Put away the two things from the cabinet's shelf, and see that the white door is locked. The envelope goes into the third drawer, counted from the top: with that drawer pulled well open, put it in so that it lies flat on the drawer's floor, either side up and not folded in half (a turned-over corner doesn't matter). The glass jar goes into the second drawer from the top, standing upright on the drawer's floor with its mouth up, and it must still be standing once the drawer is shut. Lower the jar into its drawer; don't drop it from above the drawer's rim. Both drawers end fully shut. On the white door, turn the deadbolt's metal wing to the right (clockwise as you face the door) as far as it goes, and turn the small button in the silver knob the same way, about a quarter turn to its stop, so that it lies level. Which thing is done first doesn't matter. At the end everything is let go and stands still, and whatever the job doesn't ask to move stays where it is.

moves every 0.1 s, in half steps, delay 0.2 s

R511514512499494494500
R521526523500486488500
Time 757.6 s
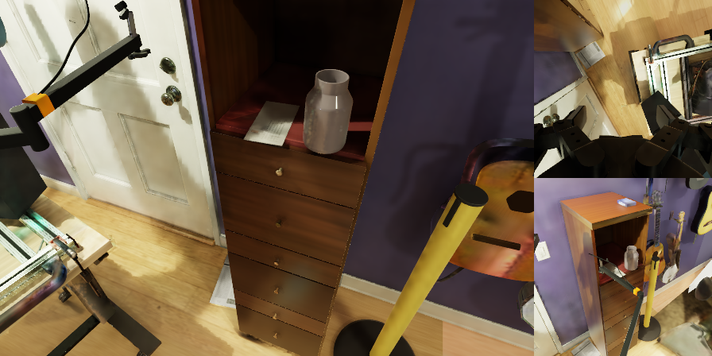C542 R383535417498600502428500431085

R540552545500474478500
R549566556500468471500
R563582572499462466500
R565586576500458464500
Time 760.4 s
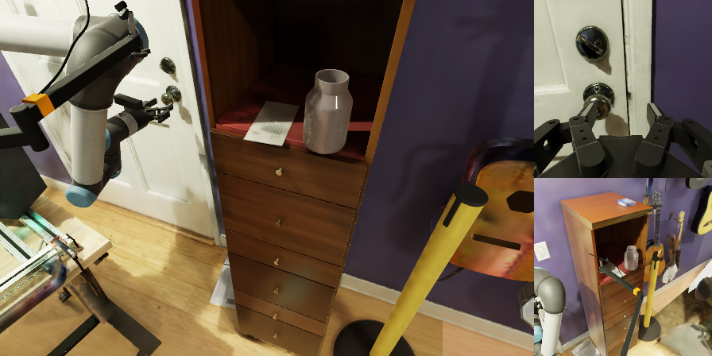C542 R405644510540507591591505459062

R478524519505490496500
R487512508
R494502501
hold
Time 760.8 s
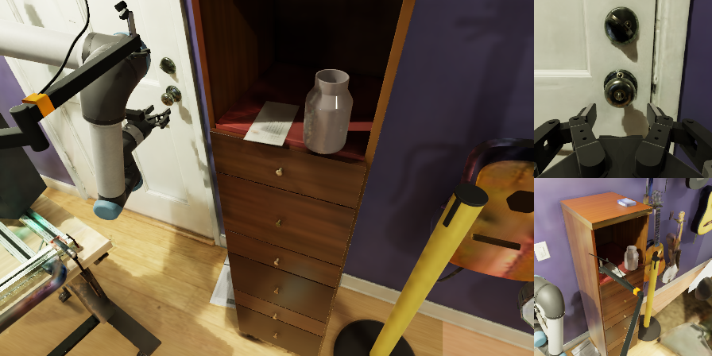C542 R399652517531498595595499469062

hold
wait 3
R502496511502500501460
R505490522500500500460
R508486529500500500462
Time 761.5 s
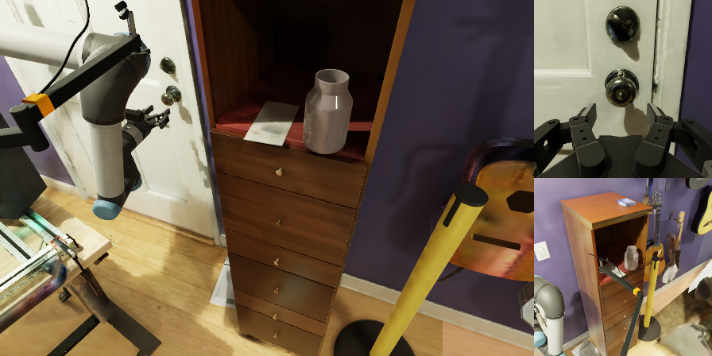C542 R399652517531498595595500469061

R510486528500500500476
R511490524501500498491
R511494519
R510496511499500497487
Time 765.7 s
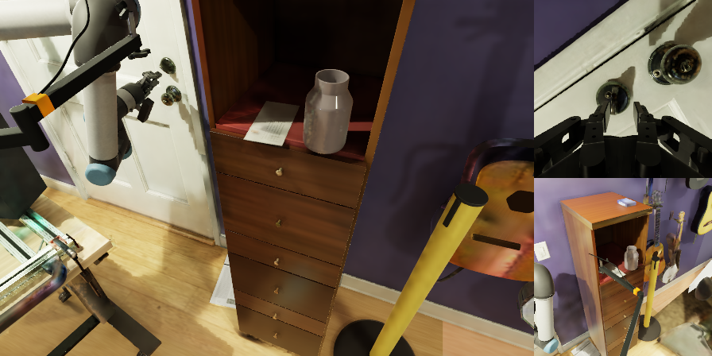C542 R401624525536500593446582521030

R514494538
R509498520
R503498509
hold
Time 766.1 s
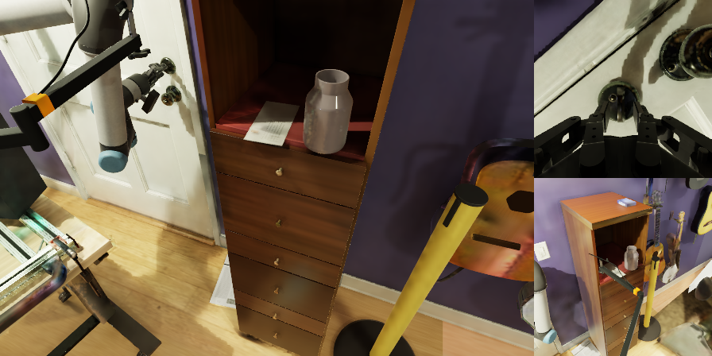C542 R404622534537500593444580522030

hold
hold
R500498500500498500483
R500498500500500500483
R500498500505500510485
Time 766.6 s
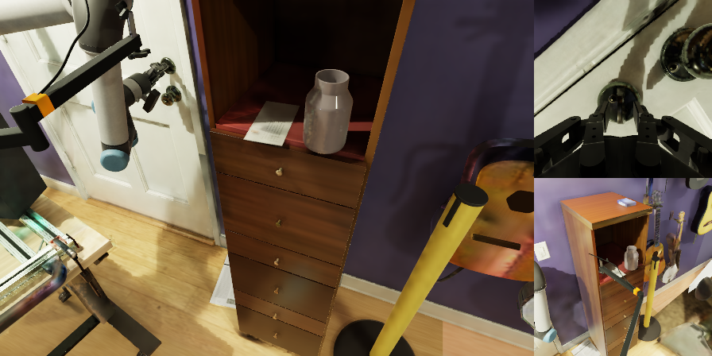C542 R404622534537500593444580522029

R502500501509500520500
R500500500515498539500
R500500500519500551500
R498500499523500560500
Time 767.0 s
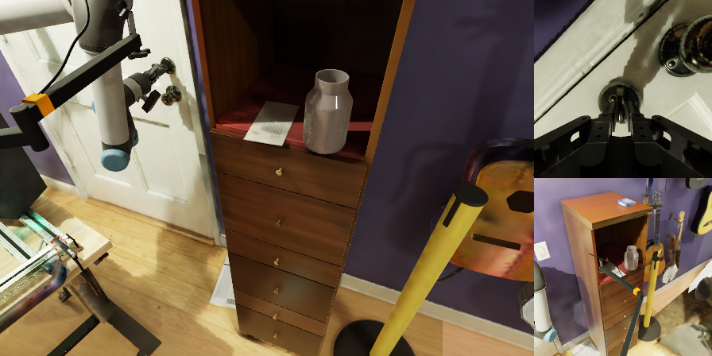C542 R404622534536500593437574525014

R498500499525500561500
R498500499525500564500
R498500499525500564500
R500500500524500566500
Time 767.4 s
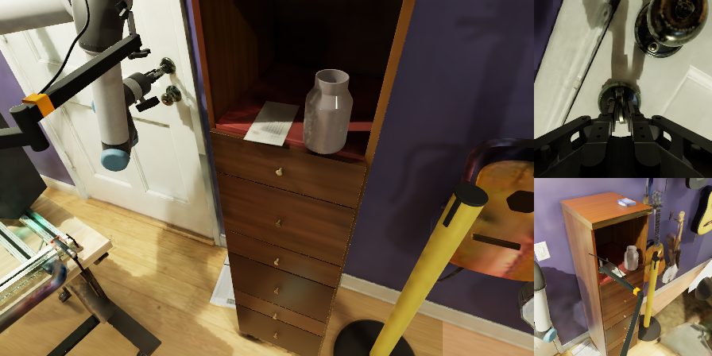C542 R404622534537500593415542533014

R500500500525500564500
R500500500527500565500
R498500499525500564500
R498502499525498564500
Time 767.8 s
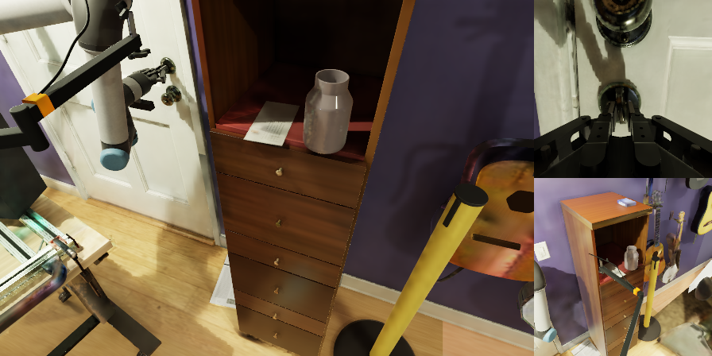C542 R404621534537500593407493537014

R500502500525498564500
R499502502523500563500
R498502499523500560500
R498502499519500548500
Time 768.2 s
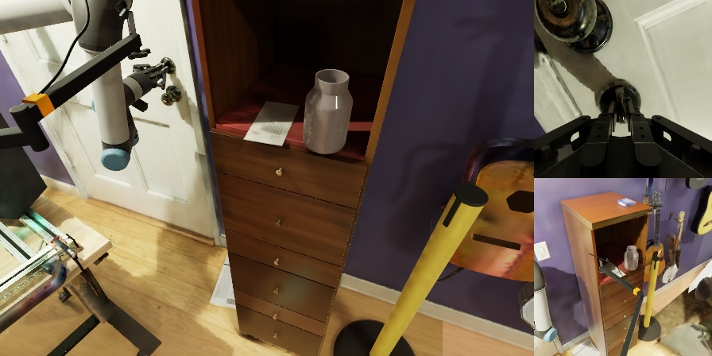C542 R404621534536500593416456533014

R498502499515498536500
R497502501507500519500
R497502501502500508500
hold
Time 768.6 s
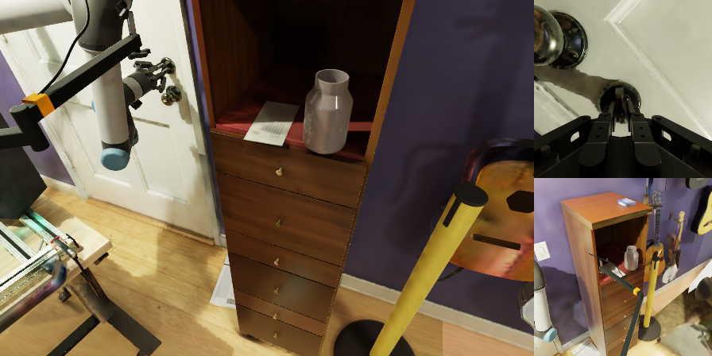C542 R404621534537500593433431526014

hold
hold
hold
hold
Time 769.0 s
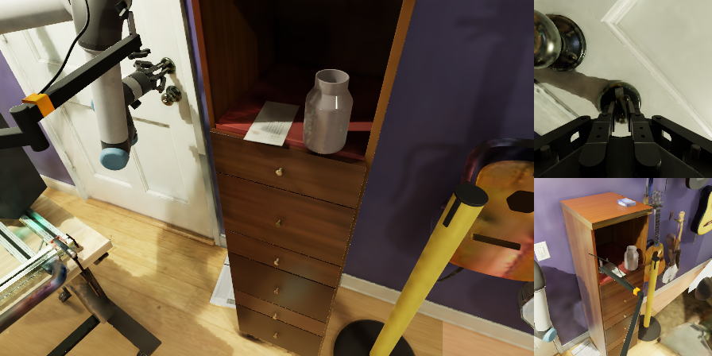C542 R404621534537500593434429526014

hold
R497502498497498491515
R495502497493498481515
R486502470494498484514
R477502444497500493500
R477508404501504510500
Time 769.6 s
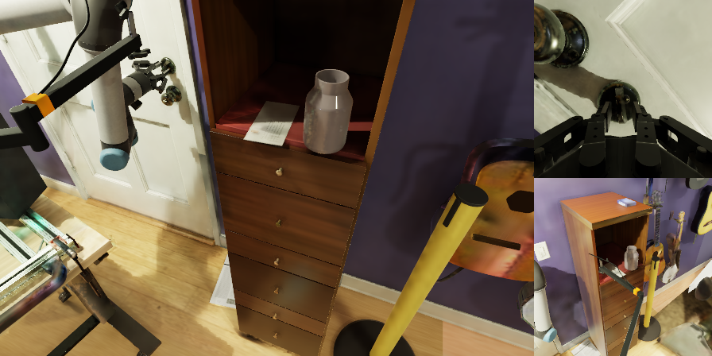C542 R404621533536500593428436528029

R482510385501508517500
R512520372503518540500
R539526375503526557500
R559532376505532570500
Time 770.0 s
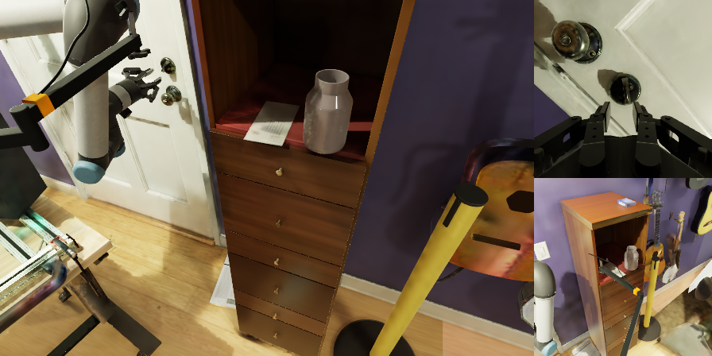C542 R401622514540504591437429531029

R561530377505532570500
R561528377506532568500
R560528375507534566500
R557528372509534563500
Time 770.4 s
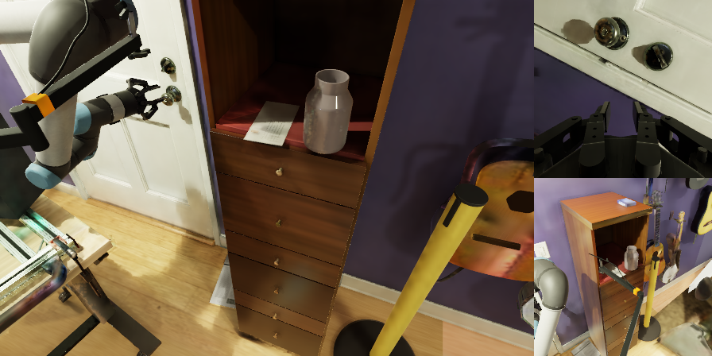C542 R411627494551520583476410536029

R555528368511536560500
R551528366513536556500
R550528365516536553500
R547526366517536551500
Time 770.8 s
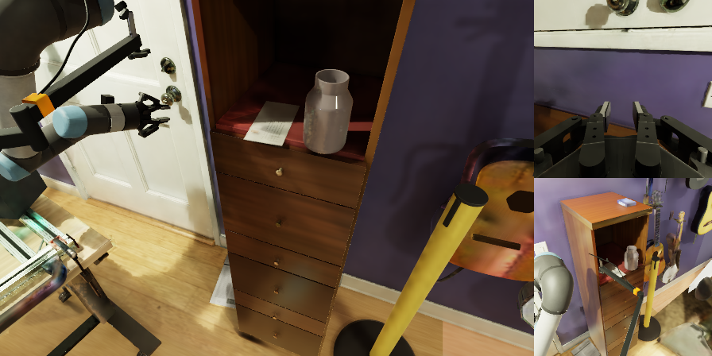C542 R421632471557537573522407530029

R542526365518538550500
R541526364517540547500
R539528363519540544500
R543530364520540542500
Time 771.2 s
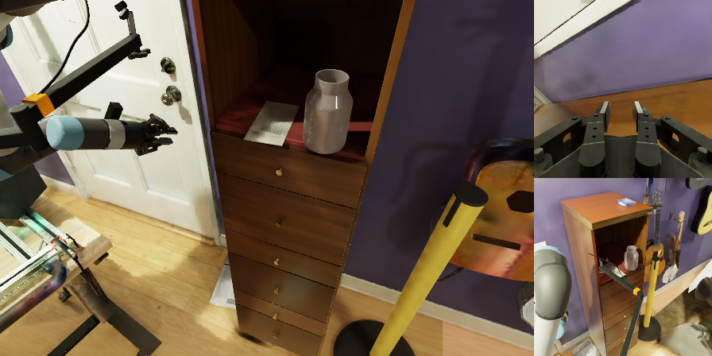C542 R429638447559549565557418511029

R543532364520540542500
R550538368522540543500
R552542372523538541500
R560548379527538539500
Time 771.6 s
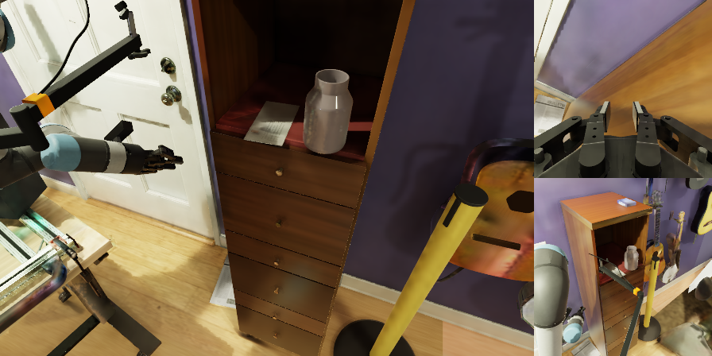C542 R437644422559558557577438484029

R565552382525536538500
R573560392528536537500
R575568399529534536500
R579576411531532532500
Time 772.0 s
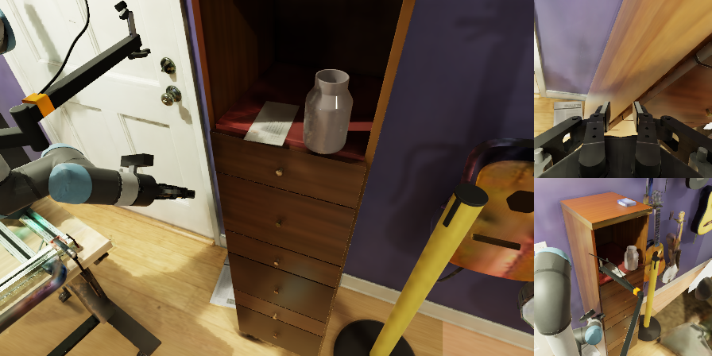C542 R450654398556564553582467453029

R582580418533530531500
R587584428533530526500
R589586434533530526500
R590588439534528525500
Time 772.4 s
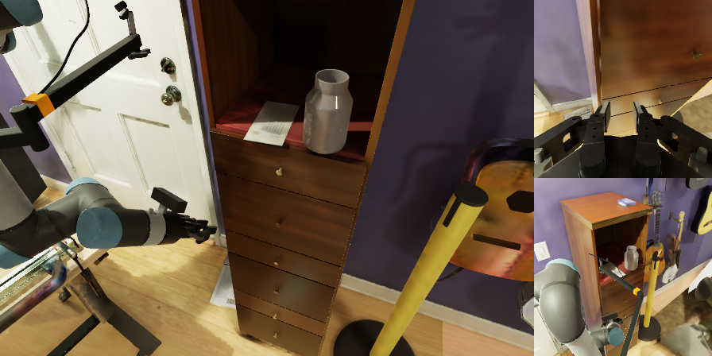C542 R464665384554564555576491436029

R590588439534528525500
R590588454531526522500
R590588468527524520500
R578580508517514514500
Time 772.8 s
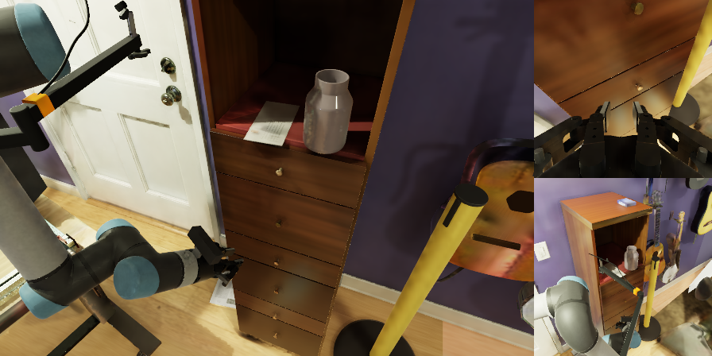C542 R483682370555560558560520422029

R568572539512508508500
R547554552
R535544545
R514524526
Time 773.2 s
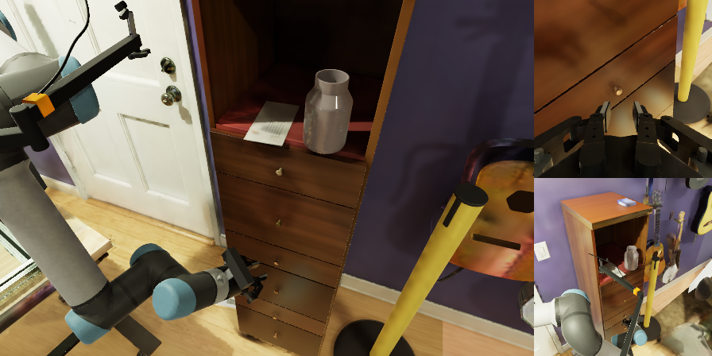C542 R495693373555559559553530421029

R504514512
R496506502
R499504502
R499504502
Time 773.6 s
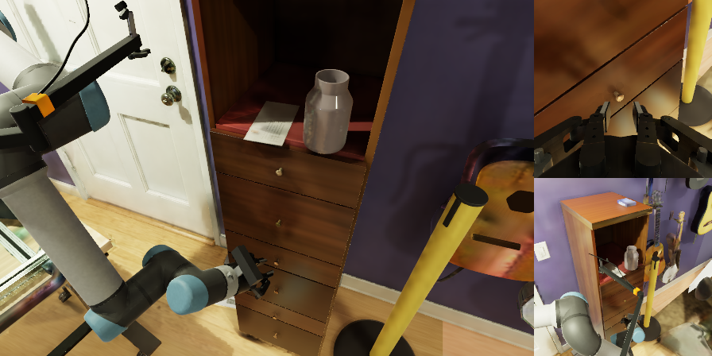C542 R499697377555558559553530421029

R497506501
R498504499
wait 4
R508510510
R517518521
R526524529
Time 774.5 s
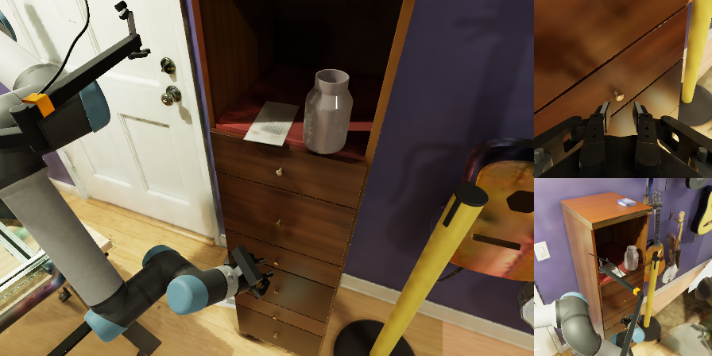C542 R499697377555558559553530421029

R526524529
R516516520
R505508510
hold
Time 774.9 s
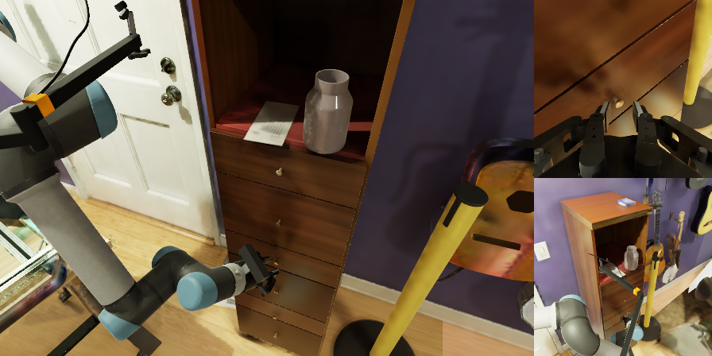C542 R503702382555558559553530421029

hold
R502500504
R504502505
R504502505
R502504504
R502502504
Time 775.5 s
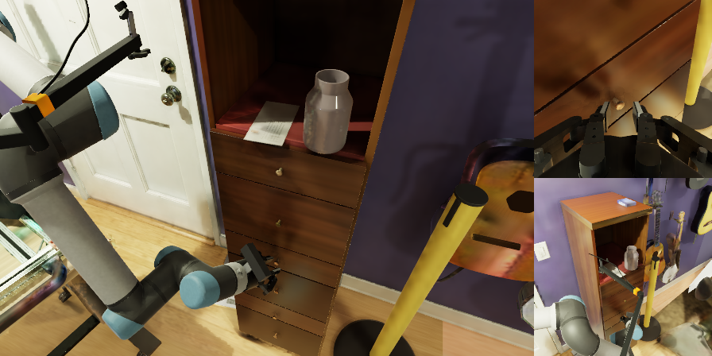C542 R504702383555558559553530421029

R503504502
R502502504
R502504504
R503504507
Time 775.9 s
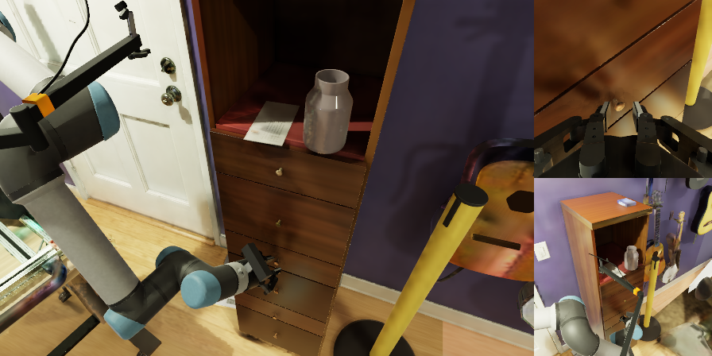C542 R504702383555558559553530421029

R502504504
R502504504
R502502504
R502504504
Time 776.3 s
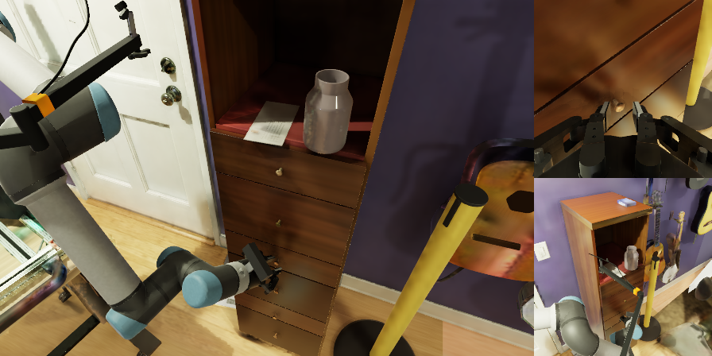C542 R504703384555558559553530421029

R502504504
R502504504
R502504504
R502504504
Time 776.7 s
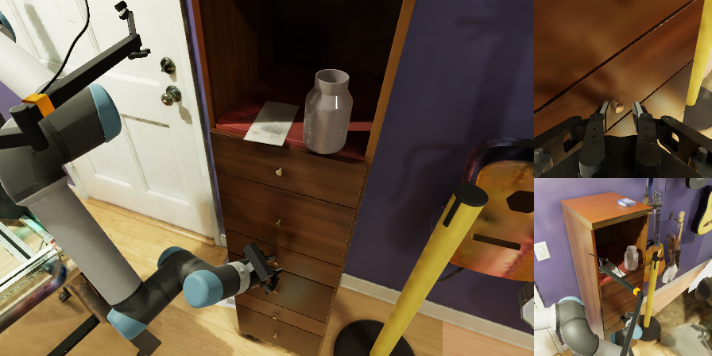C542 R505703384556558559553530421029

R502504504
R500500500
hold
hold
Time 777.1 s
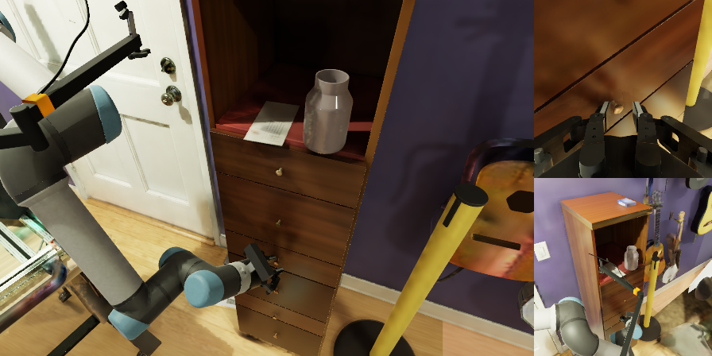C542 R505704384556558559553530421029

hold
hold
R499492497
R496488495
R498490496
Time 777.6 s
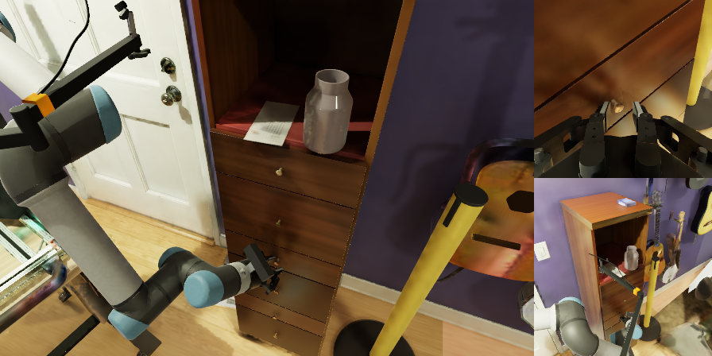C542 R505704384555558559553530421029

R502494497
R504494498
hold
hold
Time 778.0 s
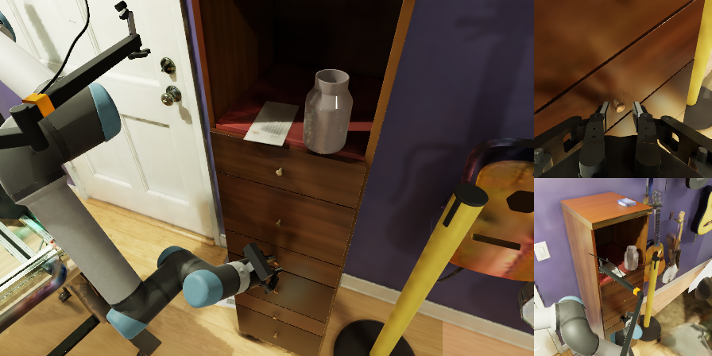C542 R505703384555559559553530421029

R503496499
R503496499
R503498499
hold
R507500497
R509504497
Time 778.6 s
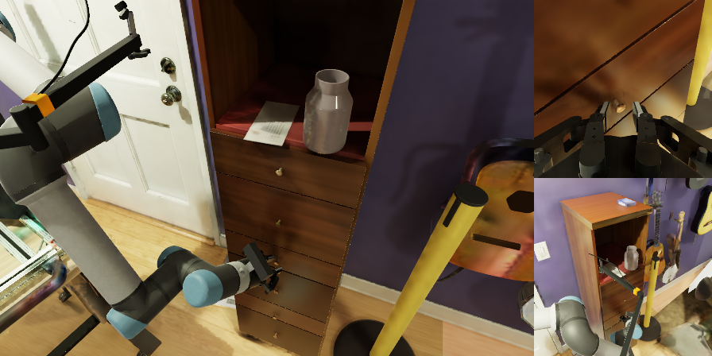C542 R505703384555558559553530421029

R509506497
R504508501
R500500500
R500500500
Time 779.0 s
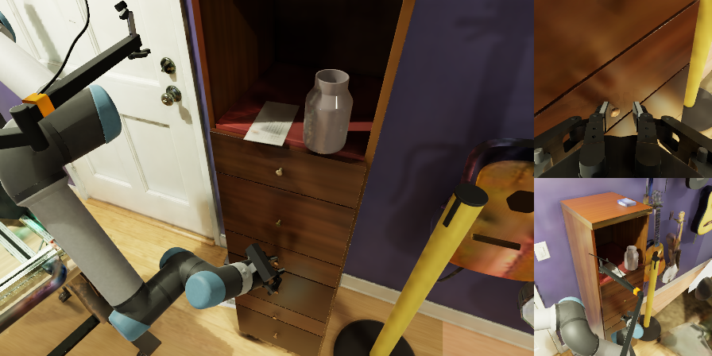C542 R506702383556558559553530421029

R496502502
R493504503
hold
hold
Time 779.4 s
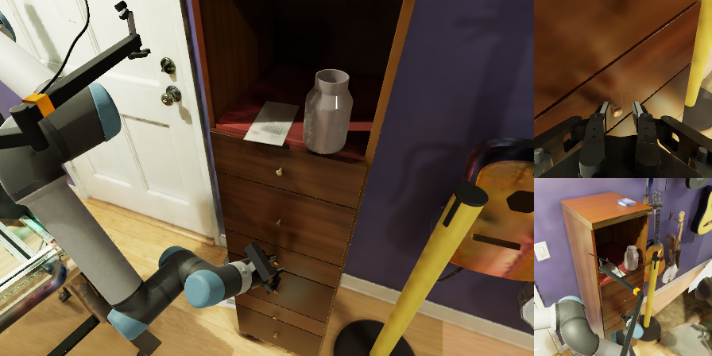C542 R506702383555558559553530421029

R497504501
R497504501
R497504501
R498504499
hold
R496508502
R495510504
R495512504
R496512502
R497508501
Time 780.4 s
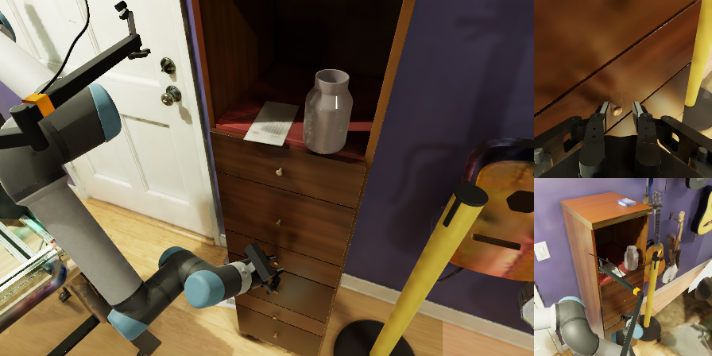C542 R506703383555558559553530421029

R499504502
R500502500
hold
hold
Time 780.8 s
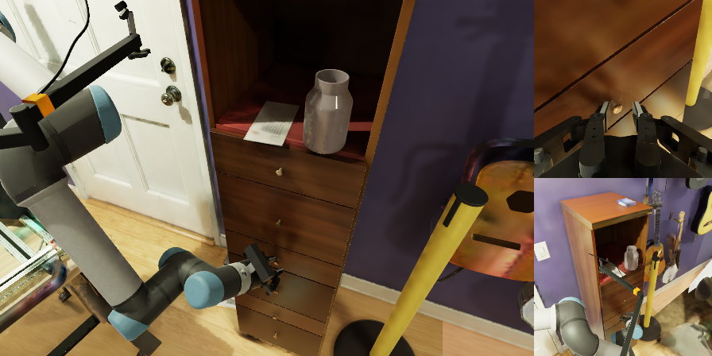C542 R505704383555558559553530421029

R500504500
hold
R503504499
R501502496
R499502494
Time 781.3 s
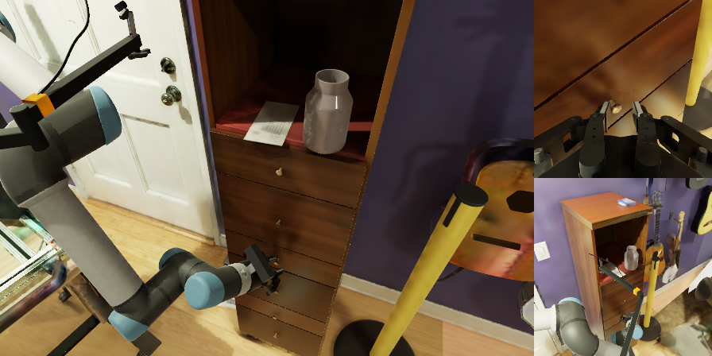C542 R506704383555558559553530421029

R497500491
R497500486
R496500481
R495498478
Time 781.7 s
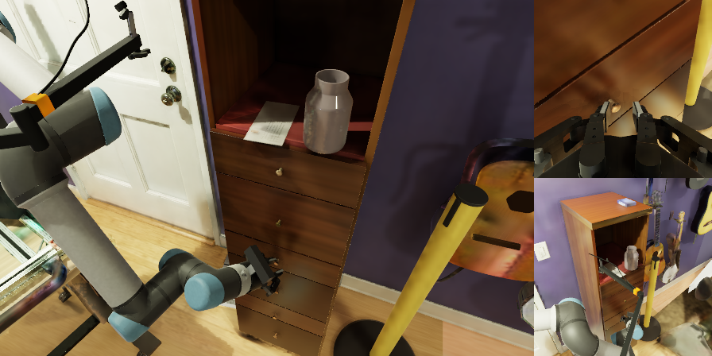C542 R505704382555558560553530421029

R492498471
R491498466
R487496454
R484494444
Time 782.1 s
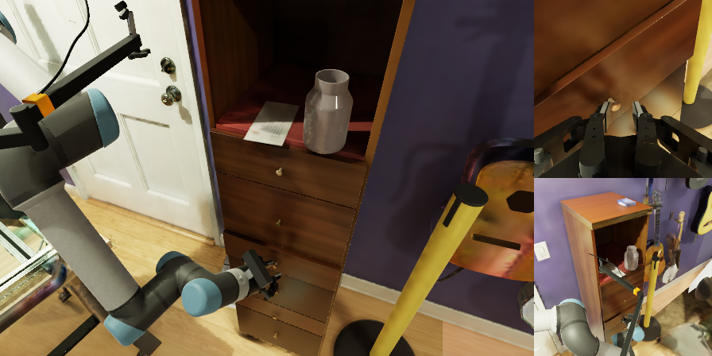C542 R504705379555558560553531421029

R477492425
R473492413
R468490396
R466490387
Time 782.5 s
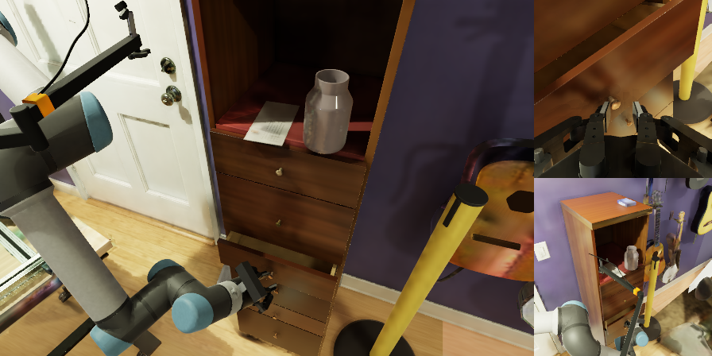C542 R500705370555558560553531421029

R462490382
R464490383
R467488390
R470490399
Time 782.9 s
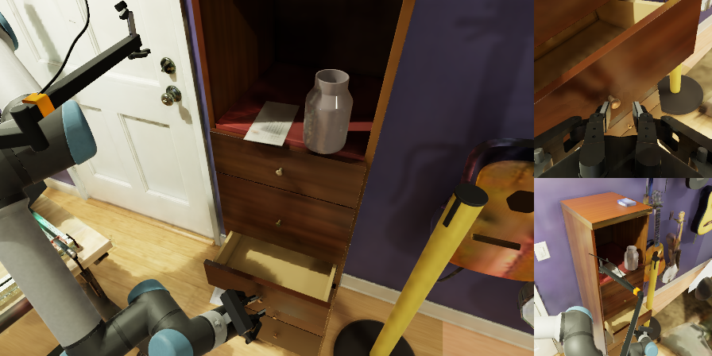C542 R493706352555558560553531421029

R475490417
R478490431
R488490459
R497492479
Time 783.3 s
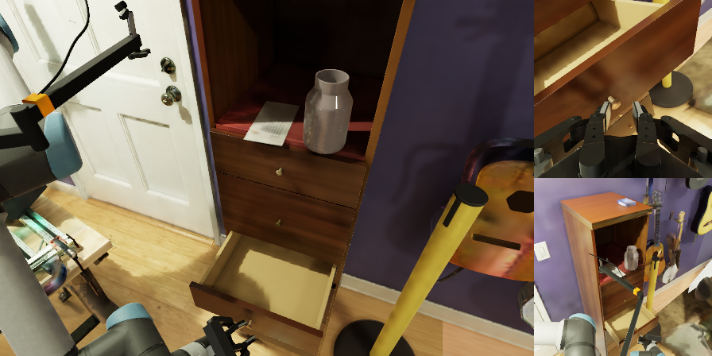C542 R487705336555558560553531421029

R503496492
R503496492
R502496494
R501496496
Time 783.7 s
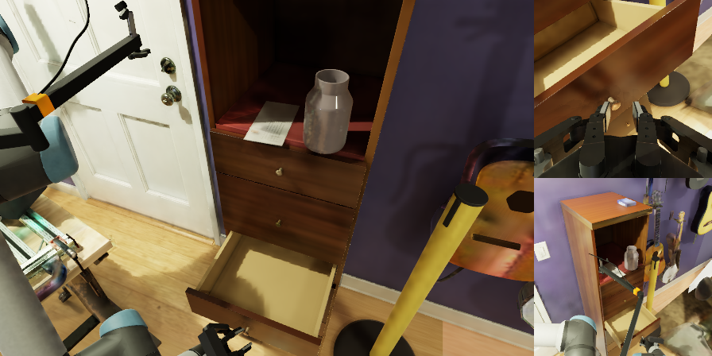C542 R485705333555558560553531421029

R502496494
R502494494
R503494495
R502494497
